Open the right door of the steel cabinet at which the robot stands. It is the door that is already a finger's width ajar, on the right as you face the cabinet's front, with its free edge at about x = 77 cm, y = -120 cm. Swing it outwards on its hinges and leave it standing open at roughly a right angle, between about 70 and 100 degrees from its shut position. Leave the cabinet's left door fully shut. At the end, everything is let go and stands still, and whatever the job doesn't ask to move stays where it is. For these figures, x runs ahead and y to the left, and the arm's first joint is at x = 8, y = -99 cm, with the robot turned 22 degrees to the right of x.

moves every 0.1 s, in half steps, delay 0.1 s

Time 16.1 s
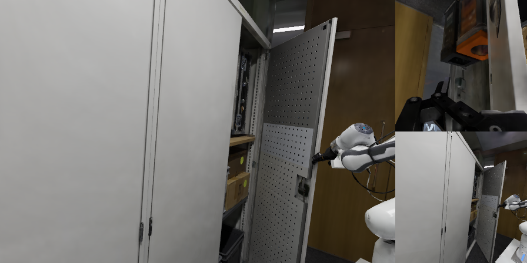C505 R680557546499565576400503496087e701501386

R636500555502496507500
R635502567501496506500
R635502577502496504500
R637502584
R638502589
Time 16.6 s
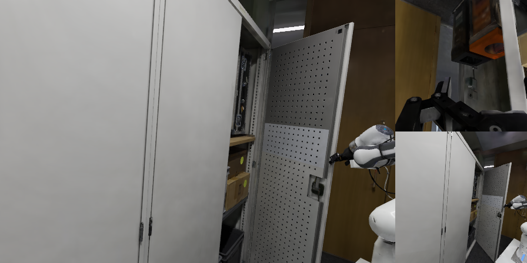C505 R712557554498565576400501497087e712503393

R639502595
R634504598
R631504601
R620506603
R615508604
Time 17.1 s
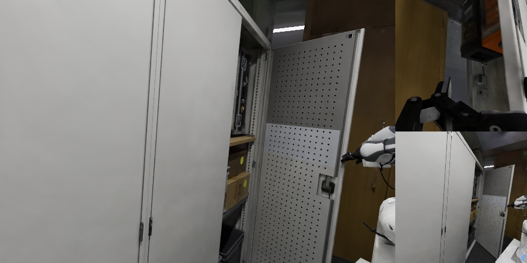C505 R738556570498564577400501497087e724506408

R604510601
R595510599
R583512595
R574516591499496504500
R562522584498494506500
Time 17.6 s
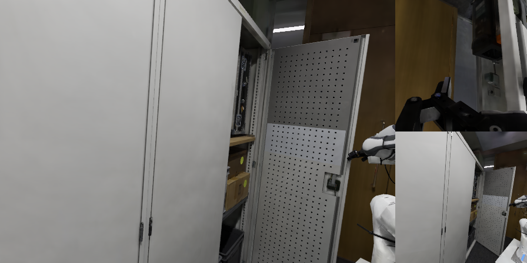C505 R758555585500564577400503498087e731511424

R553526580500494507500
R539528572500492507500
R529530567500492507500
R519532557499492504500
R513534552499492504500
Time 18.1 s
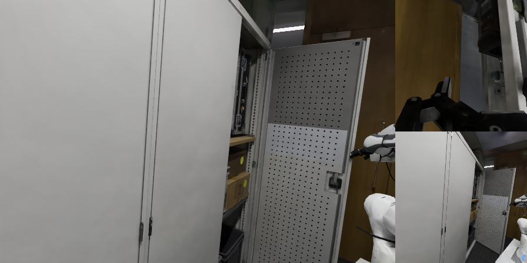C505 R769553596500564577400502499087e736517434

R504534541499492504500
R499534534499492504500
R495536526498492503500
R493536522498494503500
R490536520499494502500
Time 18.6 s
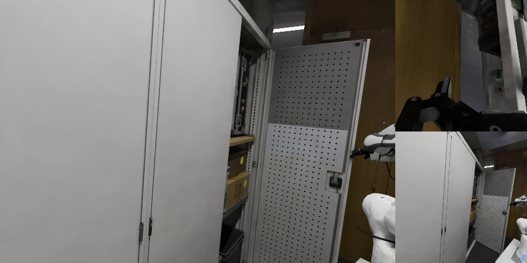C505 R772553600499564577400501498087e738520439

R488536519499494502500
R487536518499494502500
R487536518499494502500
R488532516499494502500
R492520514
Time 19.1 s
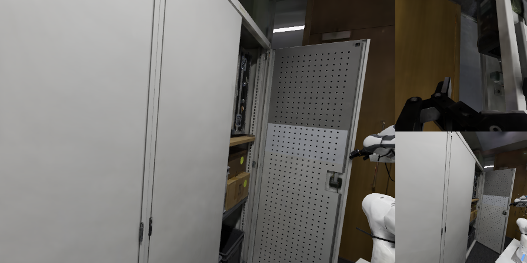C505 R771556601498565576400501497087e738520440

R497506508
R500498503
R503494500
R501494498
R500496497
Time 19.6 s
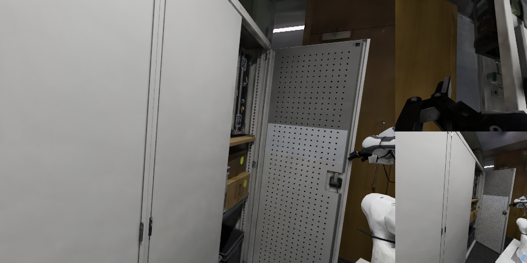C505 R770558602496565576400500495087e739522442

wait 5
R498500496
R494496481
R491490466
R485482436
R483476412
R483478410
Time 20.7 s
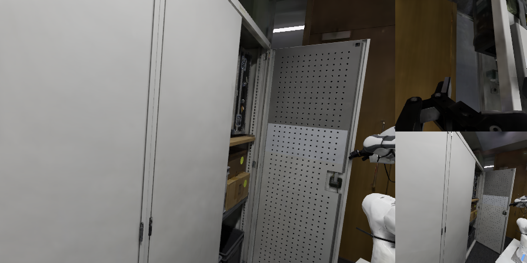C505 R769555599496563577400499495087e739521438

R483484417
R485496444
R485504466
R489506484
R492504491
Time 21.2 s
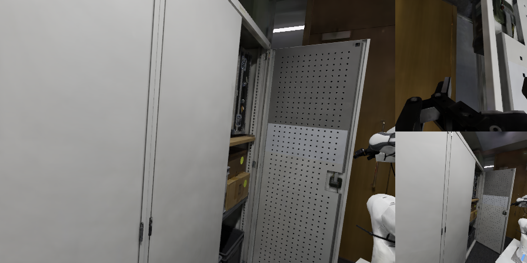C505 R768552588497564577400500496087e737516427

R496500492
R498498493
R499498492
R499498494
R499498494
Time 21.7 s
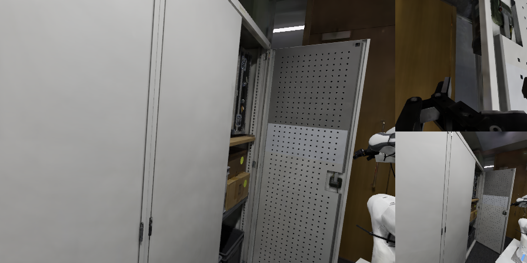C505 R767553588496564577400500495087e736516427

hold
hold
hold
hold
hold
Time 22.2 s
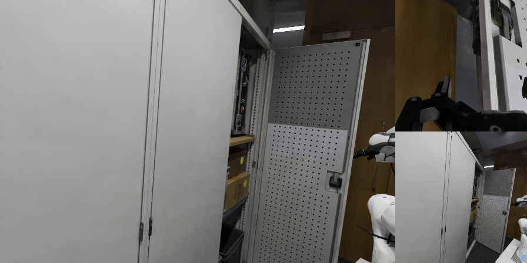C505 R767553587497565576400500496087e736515426

hold
hold
hold
hold
hold
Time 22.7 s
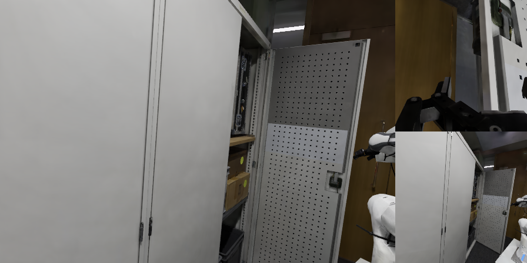C505 R767553587497565576400500496087e736515426

hold
hold
hold
hold
hold
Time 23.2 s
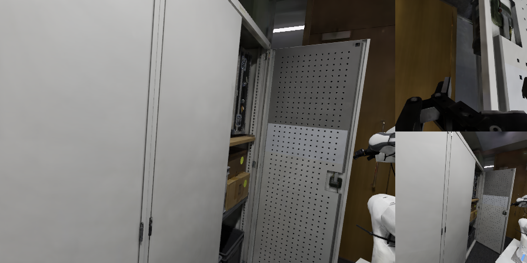C505 R767553587497565576400500496087e736515426

done
